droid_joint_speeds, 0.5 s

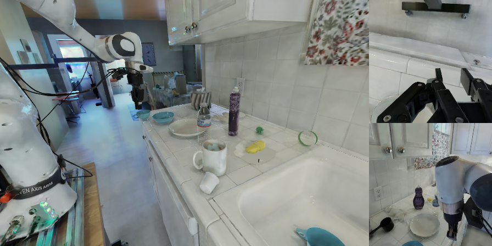R joints 5 -8 22 -129 -4 110 26, 402 185 161, -12 -20 -97, -8 98 -19, 32. Camera 217 -602 377, 46 80 -38, 85 -52 -7

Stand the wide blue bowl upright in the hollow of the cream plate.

[0.09, 0.41, 0.05, 0.38, -0.28, -0.08, 0.33, 0.63]
